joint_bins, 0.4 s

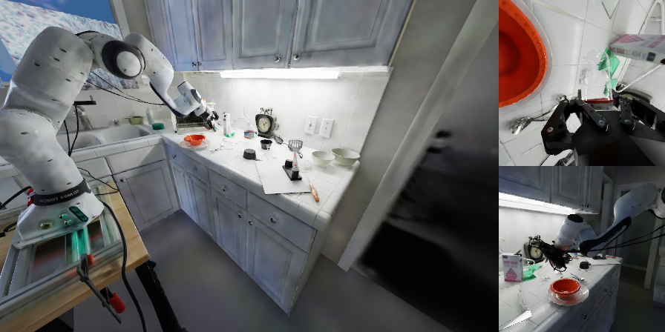R joints -4 38 24 -92 -62 149 141, 784 194 112, 58 -11 -81, 81 21 55, 64. Camera 129 -763 409, 64 60 -47, 70 -72 3

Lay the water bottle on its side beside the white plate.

113 147 153 142 176 122 115 182
